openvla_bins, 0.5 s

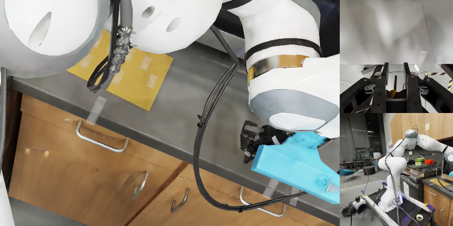R 154 81 950, -29 40 87, 91 40 12, 30. Camera 1008, 30 -41 -86

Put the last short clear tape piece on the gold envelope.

170 157 133 129 127 125 87
